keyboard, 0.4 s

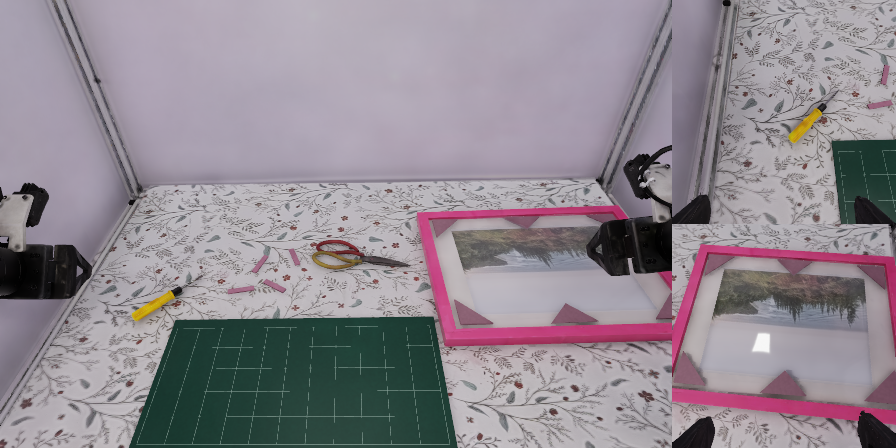R 374 430 446, -8 72 68, 99 1 11, 84. L -410 429 435, 4 72 70, 100 -1 -5, 84. Camera 635, -3 64 77, 100 5 0

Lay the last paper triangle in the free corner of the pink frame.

esc
